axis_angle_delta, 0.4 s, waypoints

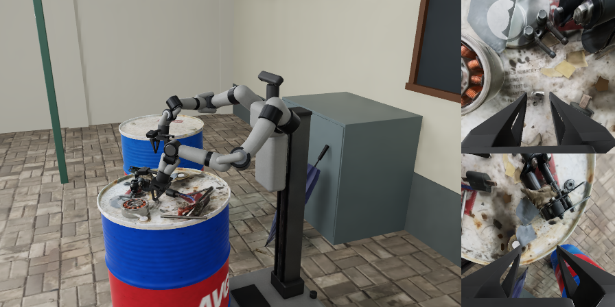R 503 -255 136, 19 17 -97, 64 -77 0, 62. L 594 6 28, 27 -22 -94, -62 -79 1, 39. Base. Camera 932 1631 824, -37 -86 -34, -92 39 0

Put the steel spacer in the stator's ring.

right position: 0.0 0.0 0.0; rotation: 0.76 0.34 -0.55 0.1; gripper: 6.2
left position: 0.0 -0.2 -0.8; rotation: -0.99 -0.12 0.04 0.4; gripper: 3.9
